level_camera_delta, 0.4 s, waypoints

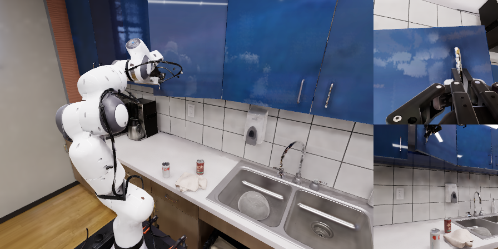R -167 192 1191, 20 61 76, -97 0 26, 8. Camera 856, 0 37 93, 100 0 0

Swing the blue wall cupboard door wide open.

R499498411504498499492
